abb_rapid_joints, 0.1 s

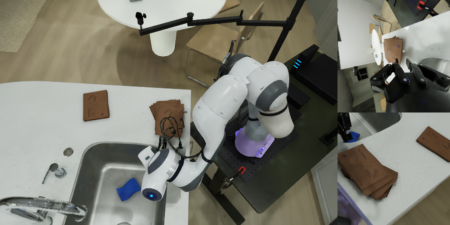R joints -18 18 15 -117 -45 87 58, 403 -208 49, -59 -62 -51, 34 39 -86, 32. Camera 681 196 1039, -33 -44 -84, -81 59 1
MoveAbsJ [-17.9,18.0,14.7,-117.4,-44.9,86.6,58.4], vmax, fine, tool0;
g_MoveTo 32.2;

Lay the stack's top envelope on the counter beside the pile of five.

MoveAbsJ [-17.6,16.6,14.8,-118.6,-44.9,85.8,59.6], vmax, fine, tool0;
g_MoveTo 32.1;
